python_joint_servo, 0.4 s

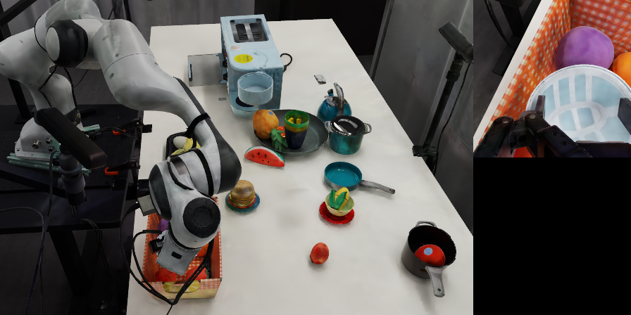R joints -41 55 -22 -70 23 87 3, 362 -464 82, -22 54 -82, 93 37 -1, 77. Camera 458 -1207 962, 5 77 -64, 100 -7 0
arm.servo_j([-0.716, 0.961, -0.378, -1.217, 0.396, 1.515, 0.050])
arm.gripper.move(0.077)

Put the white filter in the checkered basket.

arm.servo_j([-0.720, 0.985, -0.372, -1.214, 0.402, 1.537, 0.044])
arm.gripper.move(0.088)
